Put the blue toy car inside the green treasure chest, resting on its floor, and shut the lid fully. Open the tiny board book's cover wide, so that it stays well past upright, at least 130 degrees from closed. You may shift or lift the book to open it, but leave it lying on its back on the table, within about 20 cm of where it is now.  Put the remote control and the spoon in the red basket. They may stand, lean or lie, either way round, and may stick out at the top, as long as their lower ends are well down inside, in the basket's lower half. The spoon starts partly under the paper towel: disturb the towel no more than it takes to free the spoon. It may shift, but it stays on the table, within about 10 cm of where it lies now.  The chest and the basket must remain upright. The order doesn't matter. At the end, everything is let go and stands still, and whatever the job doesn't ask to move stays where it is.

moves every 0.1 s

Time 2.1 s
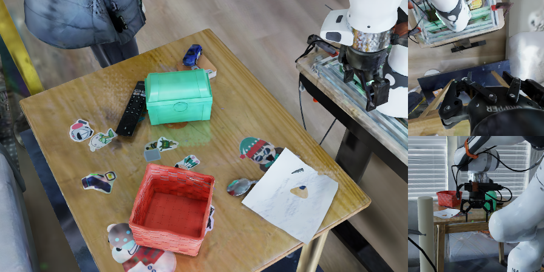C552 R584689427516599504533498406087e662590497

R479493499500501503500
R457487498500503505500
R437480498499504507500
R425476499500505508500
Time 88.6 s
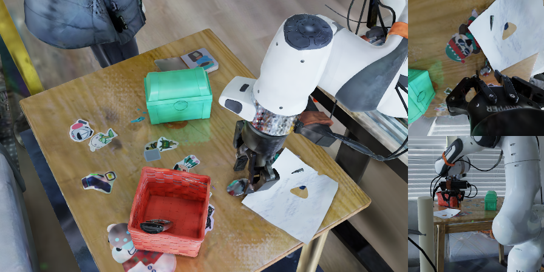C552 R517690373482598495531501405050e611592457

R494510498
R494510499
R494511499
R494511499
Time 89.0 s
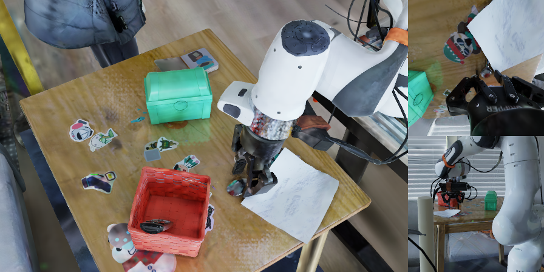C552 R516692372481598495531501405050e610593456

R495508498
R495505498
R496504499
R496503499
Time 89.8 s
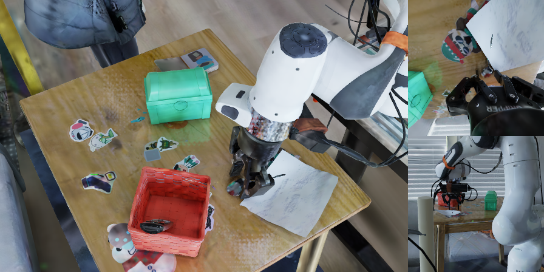C552 R515693372480598494530500405050e610593456

R500503499
R501502500
R501502500
R501502500
R501501500
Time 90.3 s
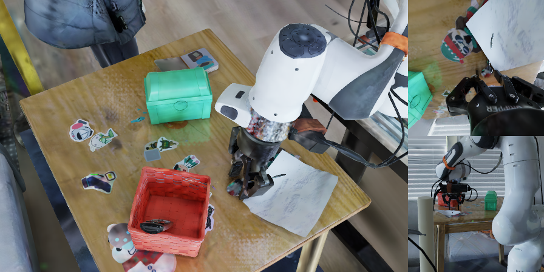C552 R515694372480598493530500405050e610593455

hold
hold
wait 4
R501501500501500500460
R501501500501500500460
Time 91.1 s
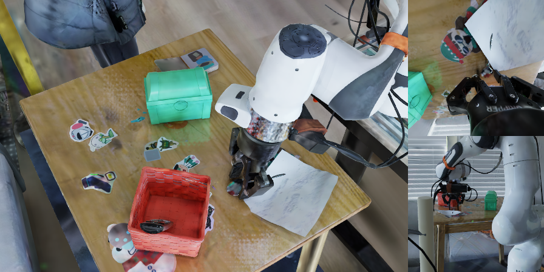C552 R515694372480598493530499405042e609593455

R501501500501500500460
R499502503501500500464
R499502504501500500466
R499502504501500500466
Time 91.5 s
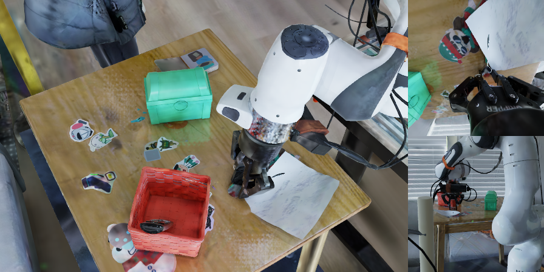C552 R515694371480598493531499405034e610593455

R499502504501500500466
R499502504
R499502504
R499502504
R499502504
R493498508500500501490
R486495512500500503490
R479489516498500506490
R475484518497500509490
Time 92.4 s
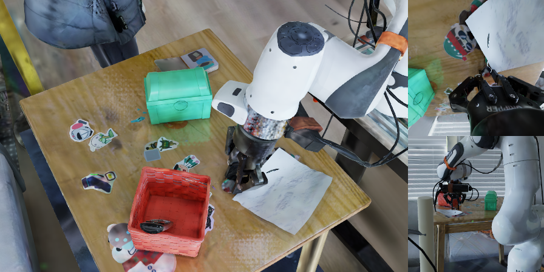C552 R511693374477597494530501405034e609593456

R474477519495499513490
R475469519493499517490
R479456516492499517490
R484444513491499517490
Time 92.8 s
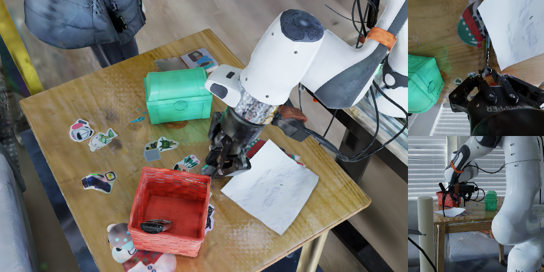C552 R501689381463593491530503405034e610592459

R480433503493499512490
R474427494494499508490
R466426483495504507490
R459428476498509506490
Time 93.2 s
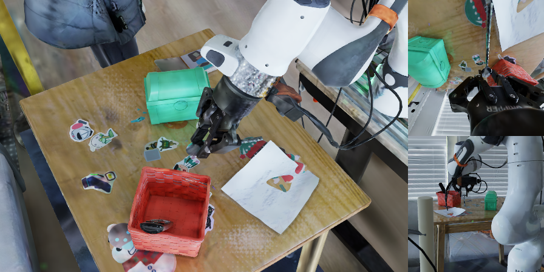C552 R494673381455588488528502404034e612590462

R455433466499514507490
R451438458499519509490
R445447451498521511490
R441453449498522512490
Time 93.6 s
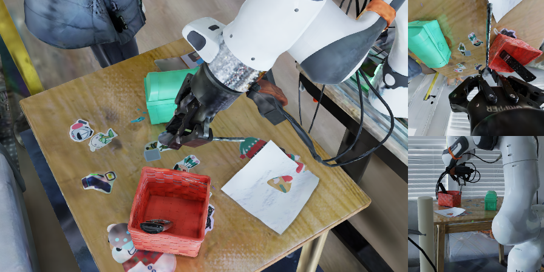C552 R482658374447585497510503401034e606596454

R433462452498522513490
R428468455497522514490
R445475464498515512490
R464476470498508509490
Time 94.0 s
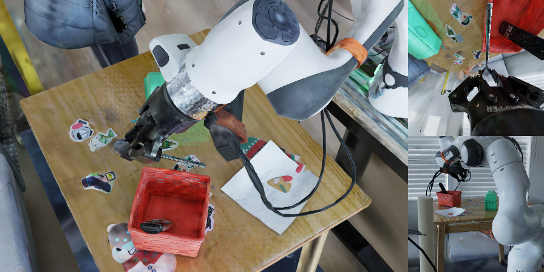C552 R464656366440579508490503401034e595609440

R483475477498503506490
R495473484498501504490
R499474489498500503490
R501476491498500502490
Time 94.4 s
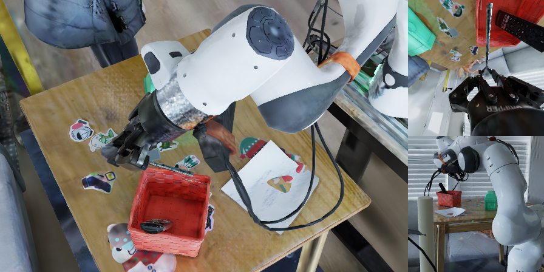C552 R461653363437577509488502401034e592614437

R502480492
R502487493
R502495495
R501501497
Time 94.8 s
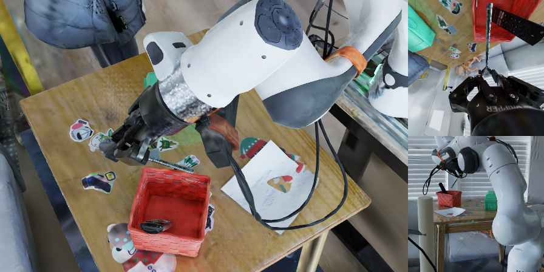C552 R462649362436576509488501401034e592615436

R500503499
R500503500
hold
hold
